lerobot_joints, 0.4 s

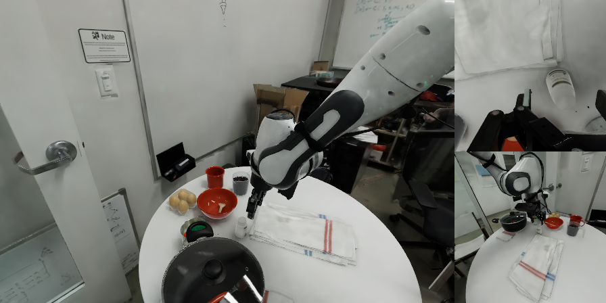R joints 8 66 -8 -83 18 154 -20, 713 9 116, 12 2 -99, -16 99 0, 72. Camera 449 519 631, 53 -71 -46, -80 -60 1
{"j1.pos": 8.0, "j2.pos": 65.8, "j3.pos": -8.4, "j4.pos": -82.7, "j5.pos": 17.7, "j6.pos": 154.1, "j7.pos": -19.6, "grip.pos": 82}

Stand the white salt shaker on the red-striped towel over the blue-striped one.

{"j1.pos": 9.8, "j2.pos": 67.4, "j3.pos": -9.5, "j4.pos": -78.1, "j5.pos": 18.1, "j6.pos": 152.5, "j7.pos": -15.6, "grip.pos": 81}
